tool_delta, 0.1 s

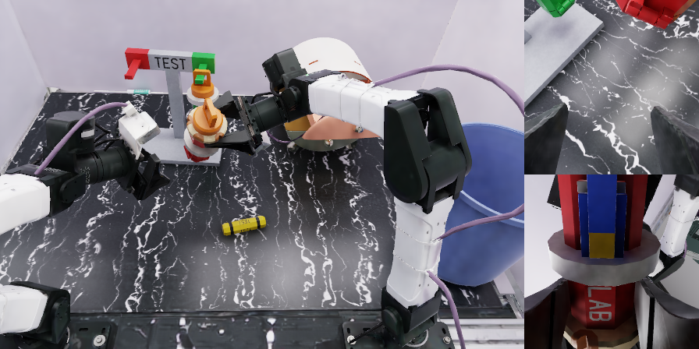R -73 461 547, -91 34 -25, 39 46 -80, 47. L -183 561 545, 66 36 66, 65 17 -74, 68. Camera 708, 4 72 69, 100 -6 0

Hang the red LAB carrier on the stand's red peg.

R500500500500500500455 L542506508487541523501
